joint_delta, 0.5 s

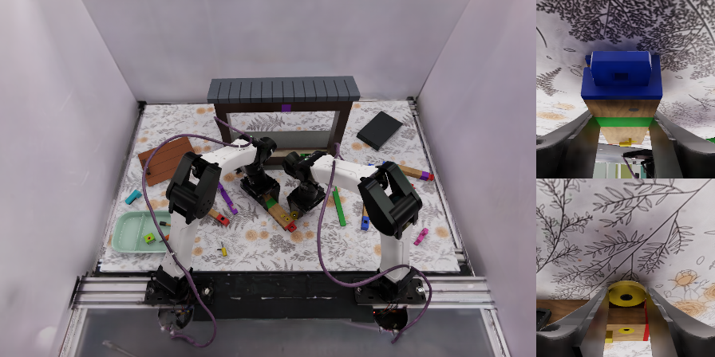R joints 40 112 75 -53 0 90, 250 -53 19, 0 0 -100, -77 -64 0, 31. L joints -33 125 92 -62 14 -72, 281 39 21, -20 -16 -97, 64 -77 0, 40. Camera -179 23 949, 51 2 -86, 0 -100 -2

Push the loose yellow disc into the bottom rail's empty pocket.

R506503502500499507469 L501510489510483499460
